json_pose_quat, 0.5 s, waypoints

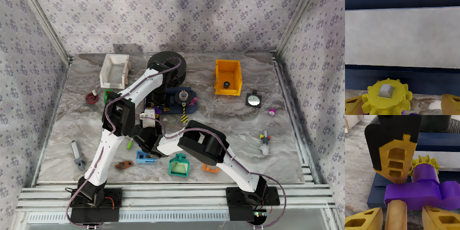R 351 104 32, 95 2 -31, 4 -100 3, 31. L 391 73 38, -6 13 -99, -2 -99 -13, 57. Camera -161 -6 947, 49 1 -87, -1 -100 -1
{"right": {"position": [0.351, 0.104, 0.032], "rotation": [0.002, 0.808, 0.024, 0.589], "gripper": 0.031}, "left": {"position": [0.391, 0.073, 0.038], "rotation": [0.065, -0.997, 0.010, 0.031], "gripper": 0.057}}

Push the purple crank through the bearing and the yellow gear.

{"right": {"position": [0.330, 0.106, 0.043], "rotation": [-0.005, 0.806, 0.015, 0.592], "gripper": 0.032}, "left": {"position": [0.401, 0.074, 0.060], "rotation": [0.072, -0.997, 0.004, 0.011]}}
